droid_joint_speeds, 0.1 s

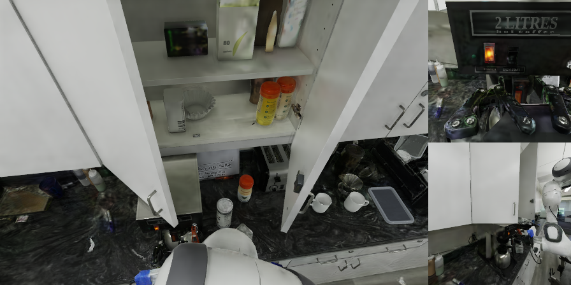R joints -34 33 34 -162 164 92 -21, 482 122 332, 96 25 -10, 25 -97 0, 52. Camera 153 -60 1166, 70 6 -72, 9 -100 0

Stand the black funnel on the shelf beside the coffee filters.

[-0.37, 0.14, 0.28, 0.06, -0.10, 0.14, -0.24, 0.40]
